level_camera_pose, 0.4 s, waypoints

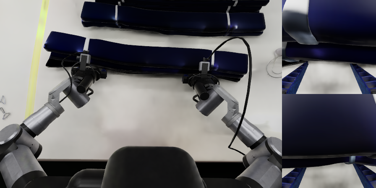R 286 965 339, 2 72 69, 100 1 -4, 103. L -250 965 377, 8 71 69, 99 0 -12, 102. Camera 1003, 0 97 24, 100 0 0
R572741335502572569600501496103 L438741344508571569599500488102

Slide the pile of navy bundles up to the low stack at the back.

R572741348502572570600501496103 L438741357508566574599500489103
